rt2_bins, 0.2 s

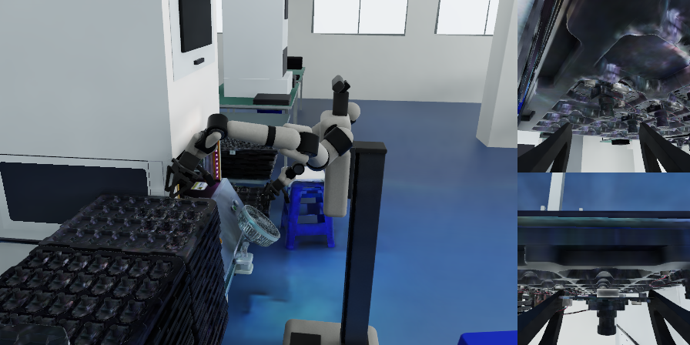R 339 -395 -163, 73 6 -68, -9 100 -1, 68. L 510 537 245, 49 31 -81, -54 84 0, 55. Camera 66 1790 782, 13 -93 -34, -99 -13 0

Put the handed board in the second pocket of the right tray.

0 129 128 126 128 127 128 107 129 129 123 128 129 128 97
